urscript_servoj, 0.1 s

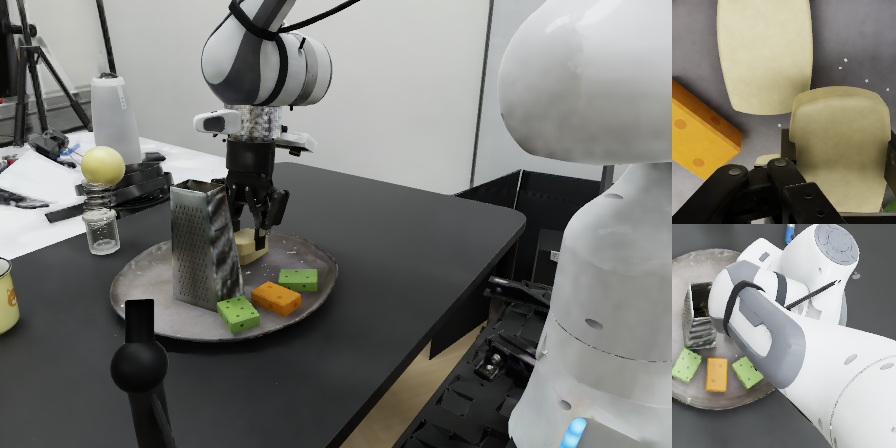R joints -45 32 29 -121 -8 144 -106, 547 -118 60, -2 16 -99, -100 -8 1, 50. Camera -17 438 427, 52 -75 -40, -82 -57 1
servoj([-0.7786, 0.5566, 0.5126, -2.1106, -0.1468, 2.5160, -1.8467])
rq_move(112)

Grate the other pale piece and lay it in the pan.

servoj([-0.7200, 0.4745, 0.4074, -2.1983, -0.1930, 2.5939, -1.6082])
rq_move(225)
